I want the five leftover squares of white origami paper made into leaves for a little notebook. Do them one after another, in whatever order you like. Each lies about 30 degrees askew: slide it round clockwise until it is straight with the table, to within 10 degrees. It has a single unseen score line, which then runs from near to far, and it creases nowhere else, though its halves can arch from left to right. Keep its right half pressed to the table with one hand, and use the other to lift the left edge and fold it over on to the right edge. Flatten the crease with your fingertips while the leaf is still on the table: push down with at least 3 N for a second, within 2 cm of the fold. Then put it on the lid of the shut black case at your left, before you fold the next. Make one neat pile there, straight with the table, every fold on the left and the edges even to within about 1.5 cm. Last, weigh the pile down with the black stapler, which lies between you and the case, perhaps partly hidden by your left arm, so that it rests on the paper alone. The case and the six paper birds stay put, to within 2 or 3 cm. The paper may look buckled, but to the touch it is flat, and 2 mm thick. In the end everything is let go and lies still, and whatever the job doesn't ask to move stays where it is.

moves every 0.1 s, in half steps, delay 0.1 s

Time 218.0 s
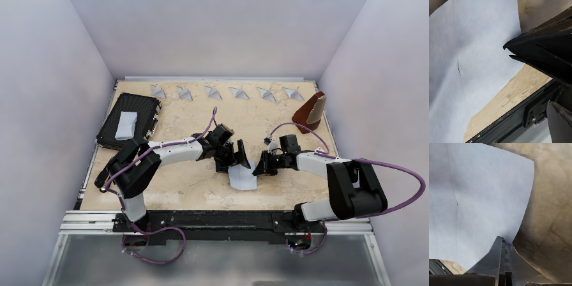C562 R542714328433572517574567508000 L528703326563577503577437502086

R508516488495500491500 L520464501502500459500
R508516488495500491500 L509470492497500460500
R509516489495500491500 L519472489498500467500
R509516489495500491500 L533470490499502472500
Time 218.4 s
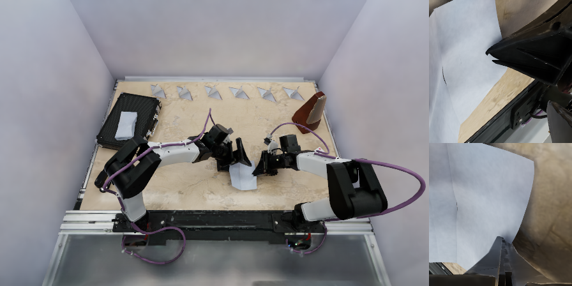C562 R542714328433572517574567508000 L530701327573568506568427503086

R509516489495500491500 L549478489500504479500
R508516488495500491500 L553494488500504484500
R509516489496500493500 L550518481498506491500
R508516488495500491500 L541538480497506497500
